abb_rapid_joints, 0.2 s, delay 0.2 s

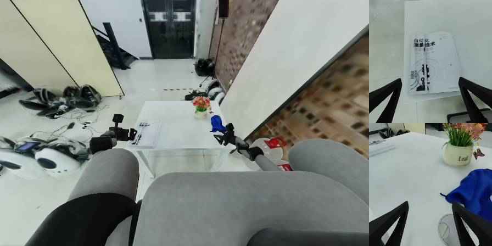R joints 16 42 -6 -105 21 0 -28, 521 -184 80, 73 60 -34, 63 -77 0, 68. L joints 25 23 38 -135 4 57 -44, 471 400 169, 77 -9 -63, -11 -99 0, 89. Torso joints 684. Base. Camera 63 58 661, 70 0 -72, -1 -100 0
T_ROB_R: MoveAbsJ [15.8,42.1,-6.4,-105.1,21.3,-0.1,-28.3], vmax, fine, tool0;
T_ROB_R: g_MoveTo 68.3;
T_ROB_L: MoveAbsJ [25.2,22.6,38.2,-134.7,3.8,56.9,-43.8], vmax, fine, tool0;
T_ROB_L: g_MoveTo 88.6;
Set_torso [683.9];
Set_base [0.0,0.0,0.0];

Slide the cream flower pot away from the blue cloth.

T_ROB_R: g_MoveTo 69.0;
T_ROB_L: g_MoveTo 89.5;
Set_base [20.2,0.1,0.0];
